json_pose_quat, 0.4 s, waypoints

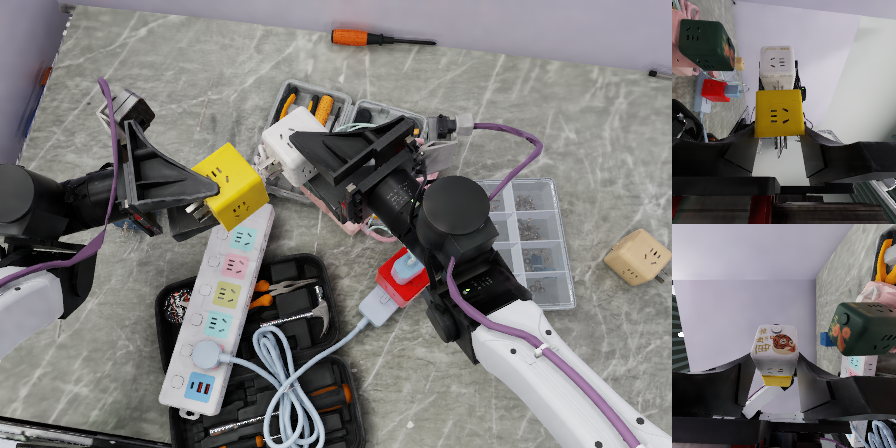R 401 64 259, 66 74 -9, -7 -6 -100, 58. L 334 156 260, 40 -91 7, 5 9 99, 60. Camera 157 -3 787, 30 5 -95, 15 -99 0
{"right": {"position": [0.401, 0.064, 0.259], "rotation": [0.631, -0.689, 0.267, -0.235], "gripper": 0.058}, "left": {"position": [0.334, 0.156, 0.260], "rotation": [0.721, 0.662, 0.168, 0.118], "gripper": 0.060}}

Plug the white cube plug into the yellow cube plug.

{"right": {"position": [0.391, 0.075, 0.259], "rotation": [0.635, -0.692, 0.255, -0.231], "gripper": 0.044}, "left": {"gripper": 0.044}}
